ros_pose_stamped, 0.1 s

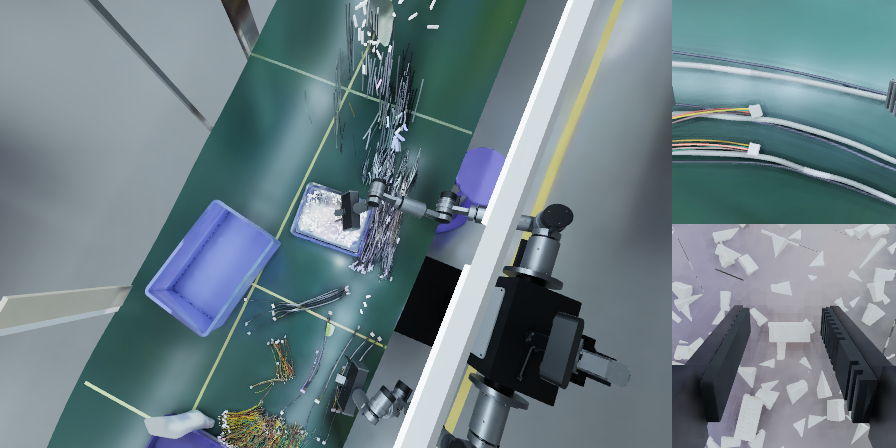R 663 -182 64, 41 20 -89, 43 -90 0, 31. L 392 401 124, 28 2 -96, 2 -100 -1, 92. Camera 573 20 1331, 6 -13 -99, -92 -39 0
right_pose: {position: {x: 0.6627, y: -0.1820, z: 0.0642}, orientation: {x: -0.949, y: -0.212, z: -0.226, w: 0.053}}
right_gripper: {position: 0.0314}
left_pose: {position: {x: 0.3920, y: 0.4005, z: 0.1242}, orientation: {x: -0.990, y: -0.010, z: -0.141, w: 0.007}}
left_gripper: {position: 0.0920}

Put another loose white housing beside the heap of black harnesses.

right_pose: {position: {x: 0.6633, y: -0.1829, z: 0.0632}, orientation: {x: -0.950, y: -0.214, z: -0.223, w: 0.054}}
right_gripper: {position: 0.0323}
